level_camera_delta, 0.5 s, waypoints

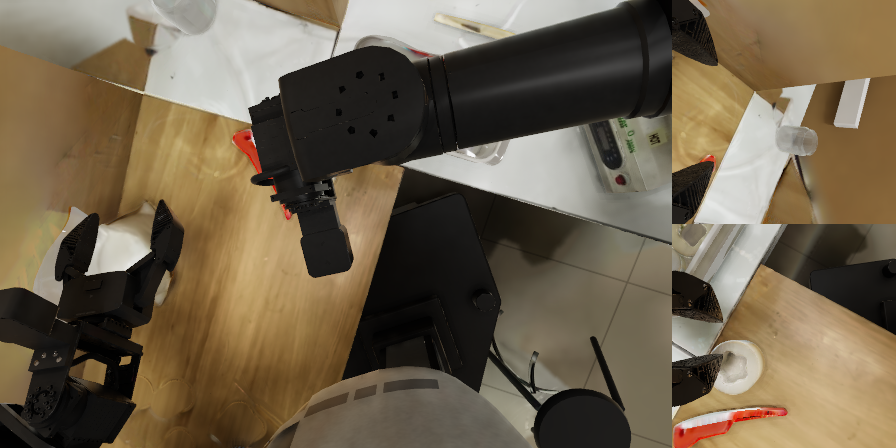R -83 618 20, 1 100 -2, -97 0 -24, 32. L -333 502 -34, -16 60 78, 98 1 19, 92. Camera 700, -12 99 -11, 99 12 0

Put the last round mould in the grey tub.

R492503495502497500499
